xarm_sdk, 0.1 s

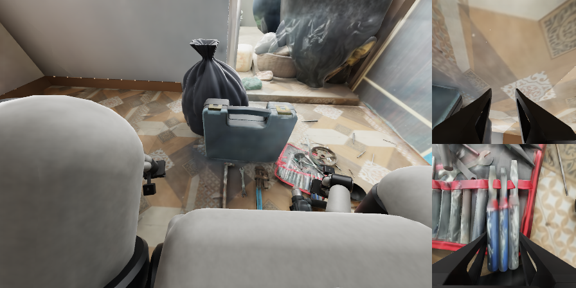R 418 -444 23, 38 -16 -91, -37 -93 0, 52. L 416 337 130, 22 -5 -98, -13 99 -8, 40. Base. Camera 60 60 733, 69 2 -73, 3 -100 0
right.set_servo_cartesian([417.7, -443.5, 23.4, 179.7, -24.4, -21.6])
right.set_gripper_position(490)
left.set_servo_cartesian([415.6, 337.2, 130.4, -175.3, 12.0, -171.5])
left.set_gripper_position(375)
base.move(0.0, 0.0, 0.0)

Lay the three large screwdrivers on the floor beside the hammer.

right.set_servo_cartesian([427.3, -445.2, 32.7, 179.9, -25.8, -21.3])
right.set_gripper_position(447)
left.set_servo_cartesian([415.5, 337.1, 130.3, -175.3, 11.9, -171.5])
left.set_gripper_position(381)
